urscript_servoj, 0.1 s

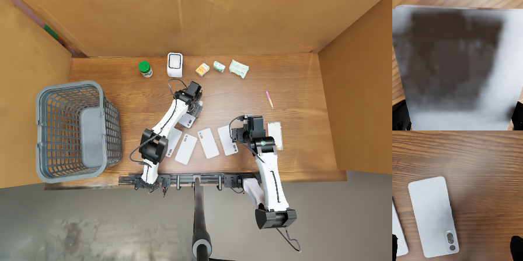R joints 5 70 58 -62 -1 -1, 259 -228 172, 32 3 -95, 9 -100 0, 94. L joints -27 127 104 -61 2 -2, 400 33 75, 8 -8 -99, -46 -89 4, 81. Camera 141 1 1019, 15 0 -99, 0 -100 0
servoj([0.0788, 1.2152, 1.0192, -1.0819, -0.0128, -0.0185]) # right
rq_move(3) # right
servoj([-0.4655, 2.2115, 1.8096, -1.0627, 0.0340, -0.0365]) # left
rq_move(37) # left

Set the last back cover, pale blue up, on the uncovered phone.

servoj([0.0806, 1.2175, 1.0226, -1.0831, -0.0136, -0.0190]) # right
rq_move(0) # right
servoj([-0.4664, 2.2507, 1.7518, -1.0272, 0.0267, -0.0462]) # left
rq_move(49) # left
